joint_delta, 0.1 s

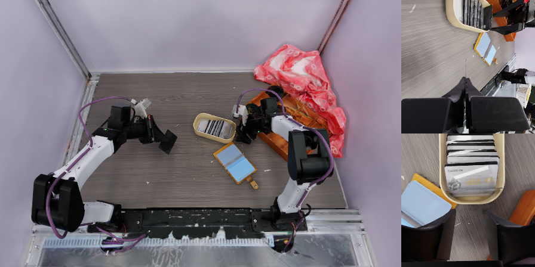R joints 4 101 58 -22 -44 -56, 353 -181 43, 24 72 -65, 94 -33 -2, 49. L joints -13 77 49 -18 38 -25, 285 119 149, 40 -73 -56, -24 -67 70, 1. Camera -158 -29 966, 49 1 -87, -1 -100 -2

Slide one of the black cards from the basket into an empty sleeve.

R505505504509503510501 L500500500499500500499
